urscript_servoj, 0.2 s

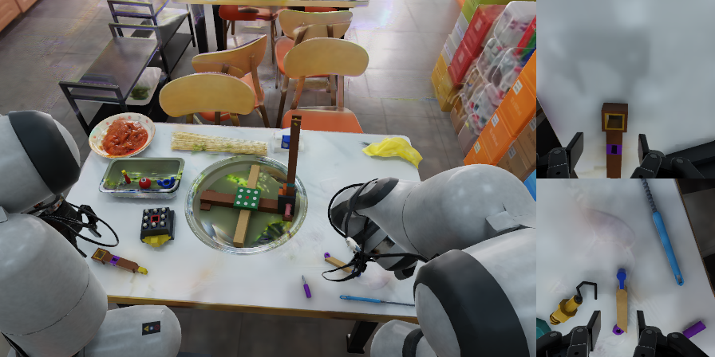R joints -21 -14 38 -169 59 157 78, 329 -202 75, 10 22 -97, -89 45 1, 41. L joints 15 6 27 -144 -16 135 -21, 313 532 74, -7 -25 -97, 97 -25 0, 62. Camera -120 -2 952, 63 5 -78, 8 -100 0
servoj([-0.3643, -0.2420, 0.6600, -2.9460, 1.0297, 2.7471, 1.3689]) # right
rq_move(137) # right
servoj([0.2679, 0.1097, 0.4639, -2.5091, -0.2757, 2.3546, -0.3607]) # left
rq_move(78) # left

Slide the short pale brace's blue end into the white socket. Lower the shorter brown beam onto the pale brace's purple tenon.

servoj([-0.3435, -0.2437, 0.6591, -2.9508, 1.0880, 2.7566, 1.3270]) # right
rq_move(136) # right
rq_move(77) # left
